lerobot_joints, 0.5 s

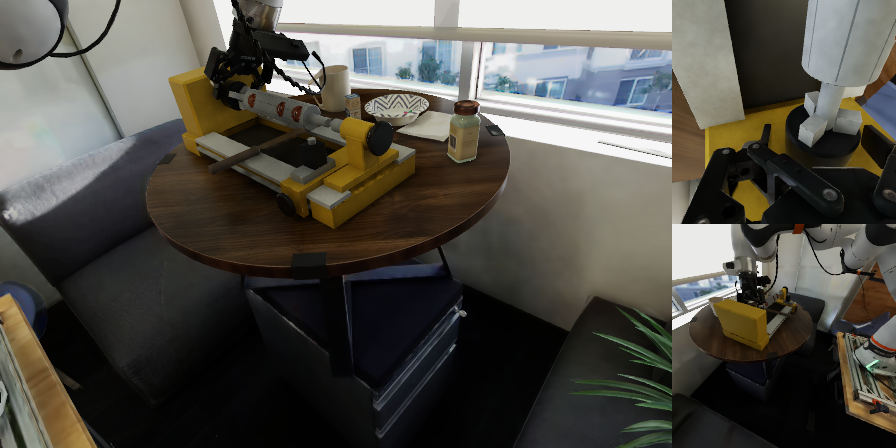R joints 153 -49 -130 -72 -9 98 -69, 658 171 108, -29 39 -87, -95 2 33, 89. Camera 218 -588 370, 54 59 -60, 67 -73 -11
{"j1.pos": 153.3, "j2.pos": -49.1, "j3.pos": -129.5, "j4.pos": -71.5, "j5.pos": -8.7, "j6.pos": 97.6, "j7.pos": -68.8, "grip.pos": 100}

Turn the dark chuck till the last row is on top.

{"j1.pos": 136.3, "j2.pos": -40.6, "j3.pos": -117.1, "j4.pos": -96.0, "j5.pos": -14.8, "j6.pos": 119.2, "j7.pos": -68.9, "grip.pos": 100}
